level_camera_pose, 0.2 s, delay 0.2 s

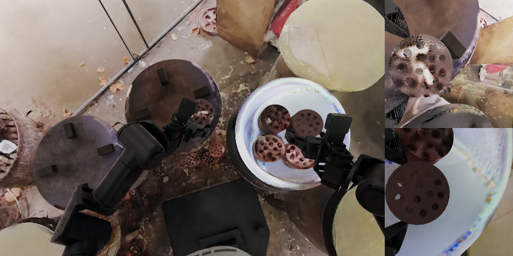R 327 777 138, 9 82 56, 99 -3 -12, 92. L -57 817 202, 31 82 48, 85 -1 -52, 92. Camera 857, -10 98 19, 100 10 0
R582694284509582556599497488092 L486704300531582548585499448092

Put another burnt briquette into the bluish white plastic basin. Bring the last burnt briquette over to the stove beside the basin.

R582694285509583556599498488052 L485704301531582548585499448052
